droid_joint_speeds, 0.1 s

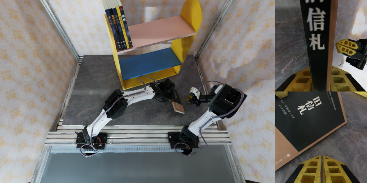R joints -42 108 60 -59 -45 -111, 270 -383 41, 30 67 -68, 89 -45 -5, 0. L joints -58 136 114 -26 14 -75, 260 -257 86, 9 -68 -73, 11 -72 69, 12. Camera -112 1 854, 48 0 -87, -1 -100 0

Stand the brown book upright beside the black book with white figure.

[-0.01, 0.00, 0.02, -0.01, 0.00, -0.01, 1.00, 0.01, -0.02, -0.01, 0.03, 0.02, 0.01, 1.00]
